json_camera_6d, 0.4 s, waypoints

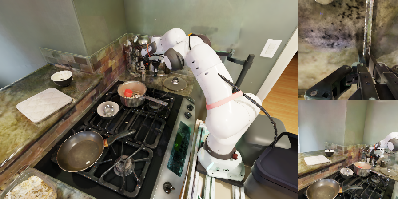R 53 -215 1288, -2 68 73, 0 -73 68, 12. Camera 699, 0 -76 -66
{"arm": {"position": [0.053, -0.215, 1.288], "rotation": [-1.000, -0.010, -0.017, -0.004, -0.734, 0.679], "gripper": 0.012}}

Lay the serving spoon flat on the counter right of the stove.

{"arm": {"position": [0.051, -0.216, 1.287], "rotation": [-1.000, -0.012, -0.016, -0.002, -0.736, 0.676], "gripper": 0.000}}
